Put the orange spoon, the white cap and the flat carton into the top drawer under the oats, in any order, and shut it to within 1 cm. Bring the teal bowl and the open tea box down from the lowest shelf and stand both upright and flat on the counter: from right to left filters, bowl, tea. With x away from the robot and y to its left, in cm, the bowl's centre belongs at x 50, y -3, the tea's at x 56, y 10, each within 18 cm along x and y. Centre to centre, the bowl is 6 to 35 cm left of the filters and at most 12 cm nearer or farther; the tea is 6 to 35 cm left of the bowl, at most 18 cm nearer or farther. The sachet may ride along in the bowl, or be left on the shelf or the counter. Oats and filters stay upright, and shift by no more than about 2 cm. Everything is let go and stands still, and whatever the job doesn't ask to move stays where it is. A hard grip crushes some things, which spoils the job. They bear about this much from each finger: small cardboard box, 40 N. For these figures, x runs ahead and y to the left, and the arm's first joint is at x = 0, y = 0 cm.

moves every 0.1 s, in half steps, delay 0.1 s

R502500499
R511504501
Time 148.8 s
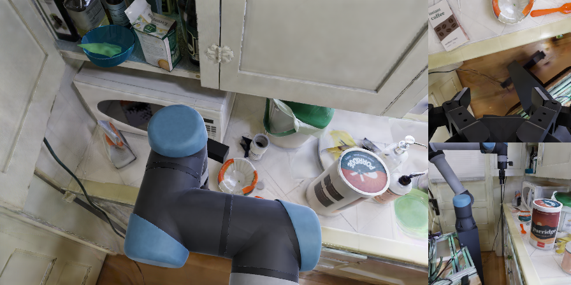C561 R490648290501600497589497455085

R521508500499498503500
R534512500498498507500
R543516497497496509500
R553520495499496511500
R562524490499494511500
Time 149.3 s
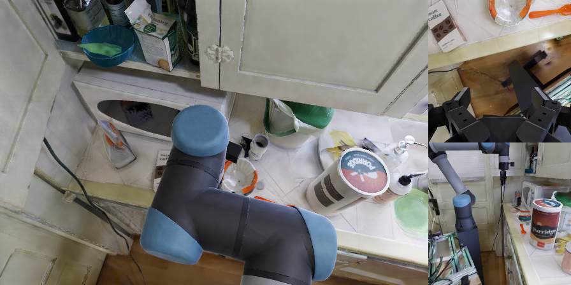C561 R496650291498600496590500456085

R568524489500496513500
R573526485500494515500
R576528482503494516500
R579532479507494515500
R581532476509494516500
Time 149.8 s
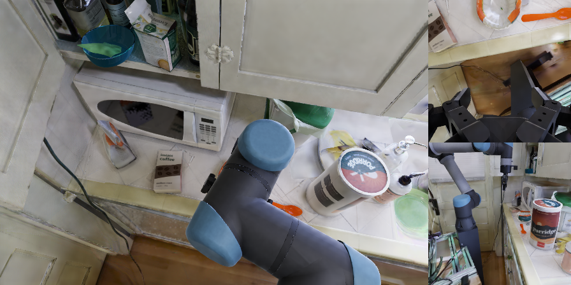C561 R513655289488599497591510461085

R581532472513494515500
R580532468515494514500
R579532464517496513500
R576532463518496511500
R574530461522496510500
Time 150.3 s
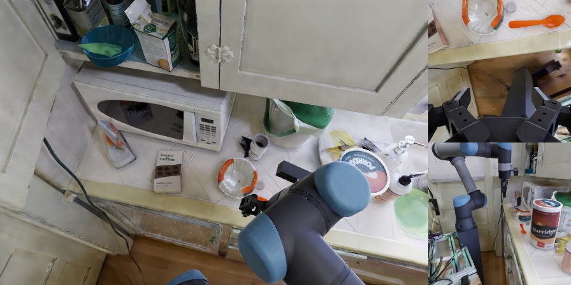C561 R531661282477597508591524466085

R571530458525496505500
R568528457526496502500
R562526457525498498500
R558526458525498498500
R554524459524500496500
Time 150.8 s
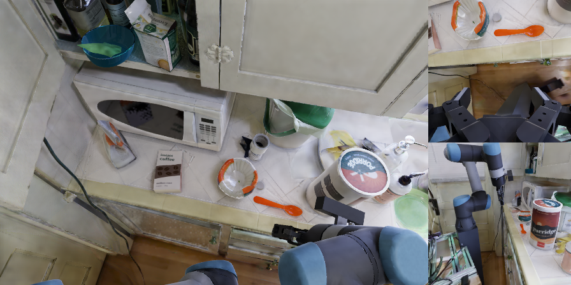C561 R548667273475594525591531474085

R550522461523500493500
R547520462520500491500
R541520464518500490500
R534518468516500491500
R527514472512502492500
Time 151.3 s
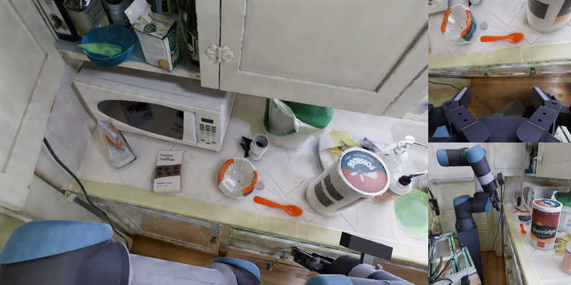C561 R559671265481590540593529479085

R520512479510500493500
R513510483507500496500
R507508489505500496500
R501504496
R498504501
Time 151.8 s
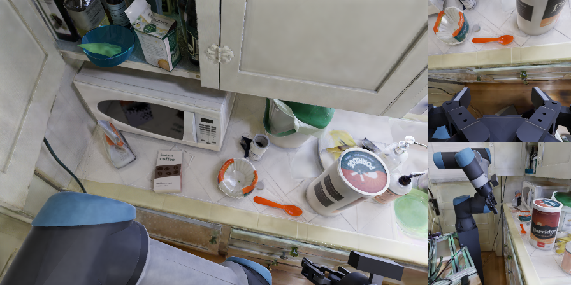C561 R564672260486588545595525481085

R496504501
R496504501
R496504501
R496502501
R498502501
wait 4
R504504501
R516514499503498501500
R531530498504494501500
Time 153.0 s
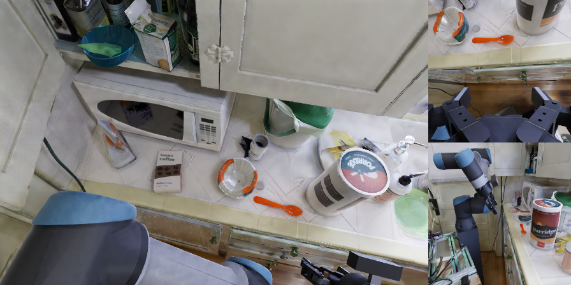C561 R564673260486588546595525481085

R547548497506490500500
R556568497506488500500
R563586499506488500500
R559602502509486501500
R554616506511484501500
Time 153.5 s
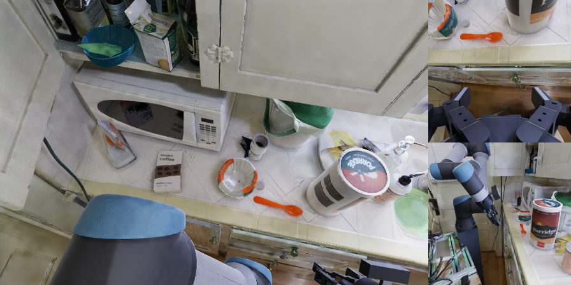C561 R575687260482586549596526489085

R544626507513482500500
R531634511512482498500
R518636515512484498500
R502636520510484499500
R488630523511484501500
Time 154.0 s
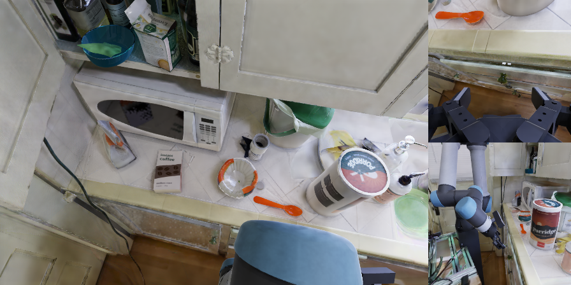C561 R583715262476581554597526504085

R476620523511484501500
R469606521510486499500
R466590519508490499500
R468572517508492499500
R473554515506494500500
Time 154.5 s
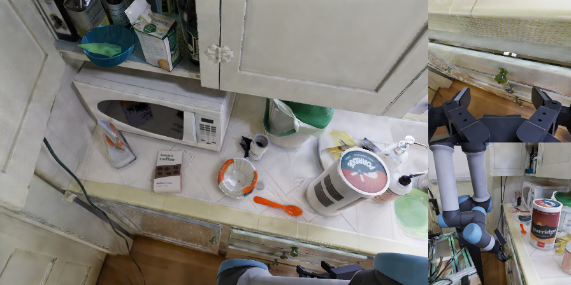C561 R578740266471577557596525515085

R482532508504494499500
R491514505
R498504501
hold
hold
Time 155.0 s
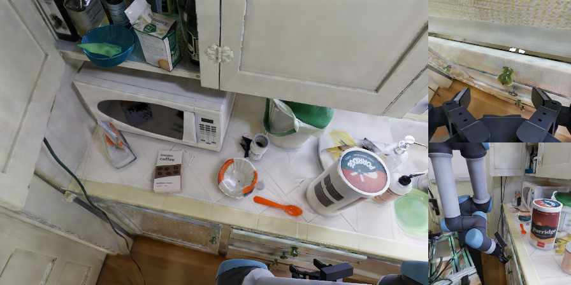C561 R575745268470576558595524519085

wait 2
R498510507500500500470
R494520513500500500470
R491526518500500500470
R491526518500500500485
R492526520
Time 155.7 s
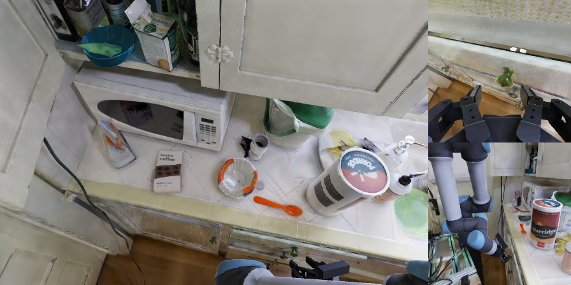C561 R574749270470576558595524519055

R492526520
R492526520
R492524520
R483516514
R478506509
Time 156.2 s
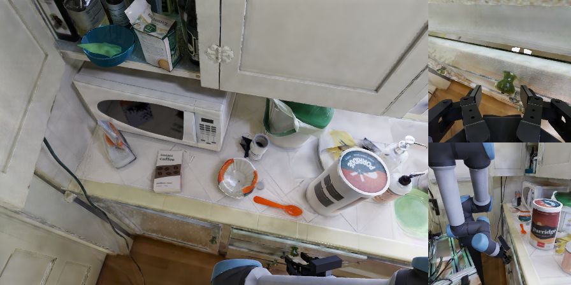C561 R571754274470576558595524519055

R480500492
R487500479496500499500
R486500469
R485500467494498502500
R486500477
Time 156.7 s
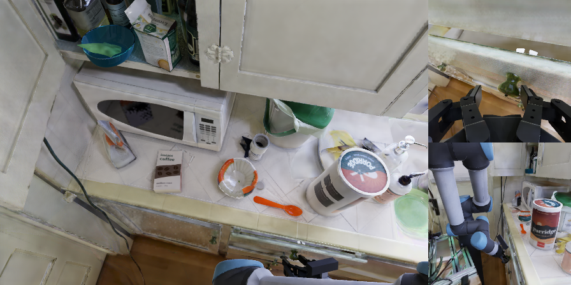C561 R569755271471577556596523518055

R486500475494498502500
R485500473
R485500465494498500500
R485500467494498502500
R485500467494498502500
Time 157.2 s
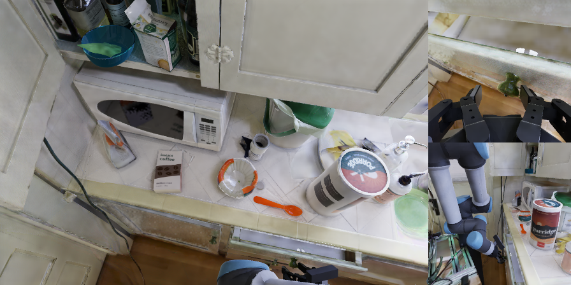C561 R568755265471579554596523519055

R485500465494498502500
R485498465494498500500
R485498467494498500500
R485498467494498502500
R485500467494498502500
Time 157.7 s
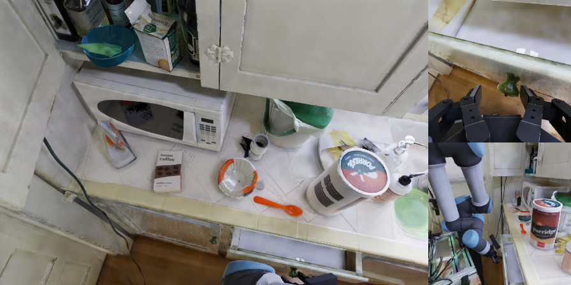C561 R567755257471582550596523519055

R485500465494498502500
R485500467
R485500467494500502500
R485498467494500502500
R486498477
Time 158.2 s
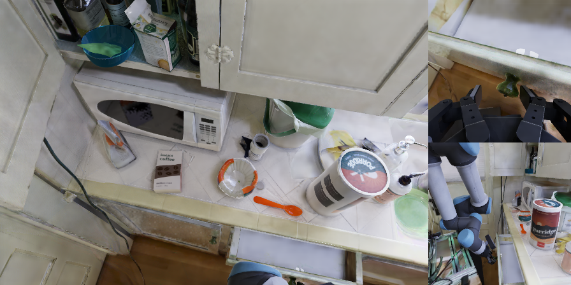C561 R565755250471584547596523518055

R486498477496498501500
R486500477
R485500467494498500500
R485498467
R485498467494498500500
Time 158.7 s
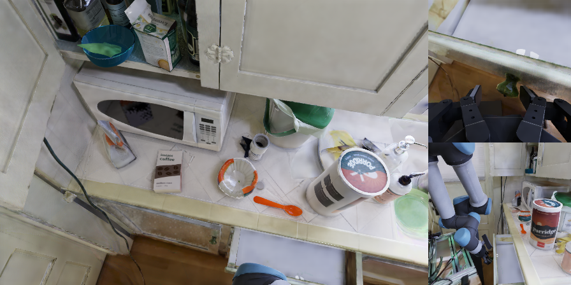C561 R564755244471585543596523518055

R485498467
R486500469494498502500
R486500469494498502500
R486498469494498502500
R485498467494498502500
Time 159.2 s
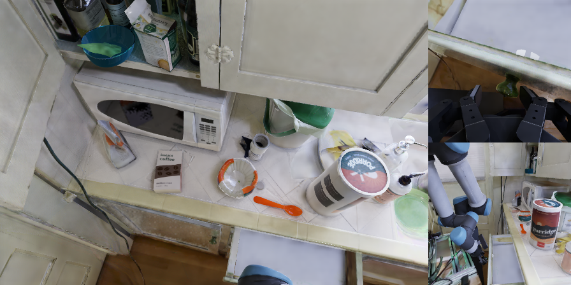C561 R562755236471587540596523518055

R485498467
R486498477496498501500
R498498488
R511498496
R510468497
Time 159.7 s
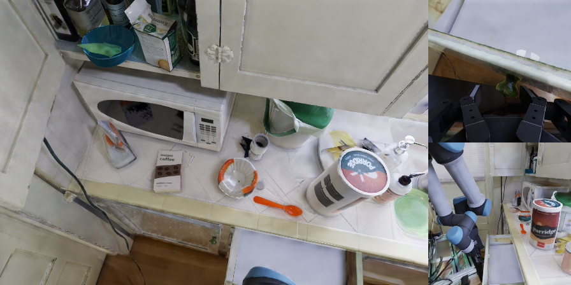C561 R562755231471588537595523519055

R504436494
R497396503499496498500
R493380511499492498500
R484380543500478494489
R478392568503466491489
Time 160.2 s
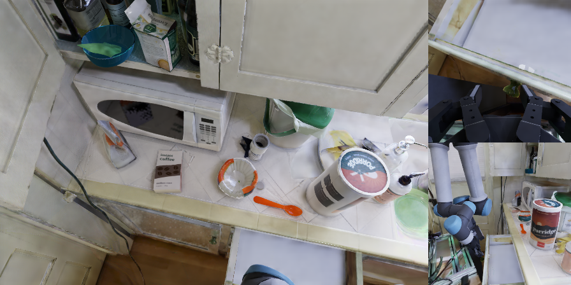C561 R561737232469588536595524522055

R473406591505456488490
R473410593505456490500
R474412595503456491500
R474410597503456491500
R473410597505456488500
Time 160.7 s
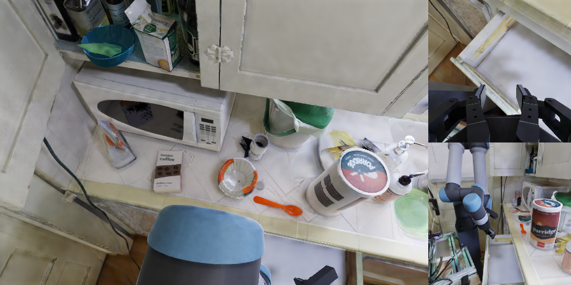C561 R555716252465589529584516552044

R473410597505456490500
R473410597505456490500
R473410597503456491500
R475422586503462491500
R479432572504468492500
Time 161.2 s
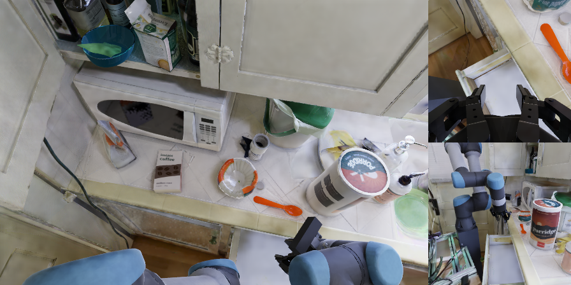C561 R549697273463591519562509578044

R490462541503482495500
R495482518501492497500
hold
hold
hold
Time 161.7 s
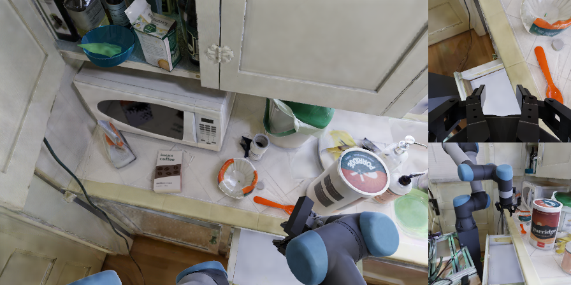C561 R547690281464592516553506585044

hold
R503498510500498500500
R512502536501490497500
R521510577501480496500
R522524619502470493500
R510538648504464492500
R490552663504462492500
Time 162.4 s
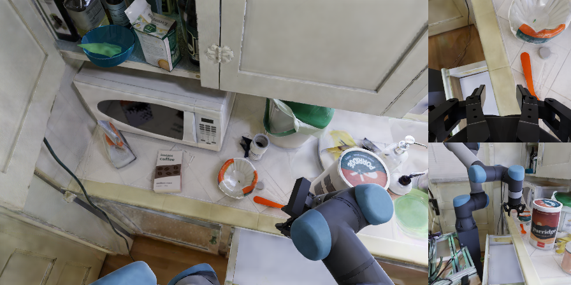C561 R550693295465593512542504591044

R472560660504466494500
R462558636503472495500
R470542590503482497500
R484520541501490497500
R497506511
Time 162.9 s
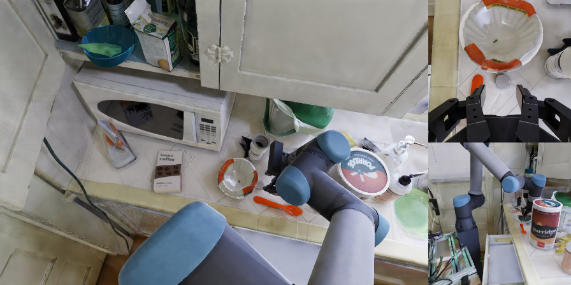C561 R544704324466594507521500598044

hold
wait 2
R496512501
R492524501
R487532500
R489526499
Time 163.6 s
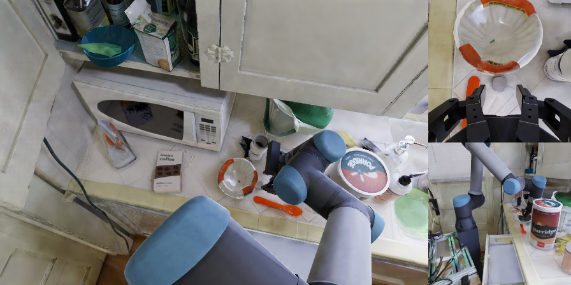C561 R543706325467594507520500598044

R487526500
R487528498
R485534499
R489528497
R491520499
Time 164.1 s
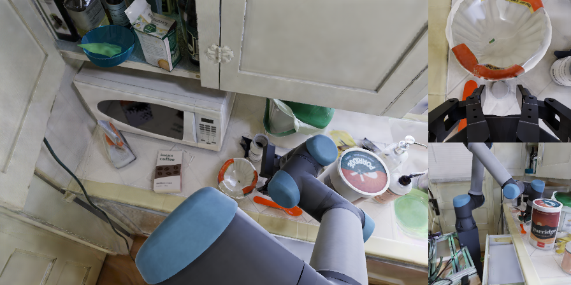C561 R541712325467594507520500598044

R493512498
R493508498
R495506497
R497504497
R497502497
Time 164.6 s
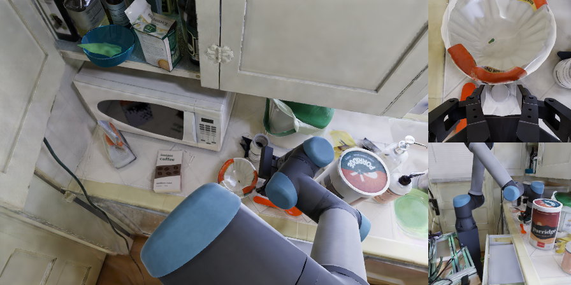C561 R540714326467594507520500598044

R497502497501500502460
R497502499500500500460
R499500498500500500460
R500500500500502500472
R501496497500500500475
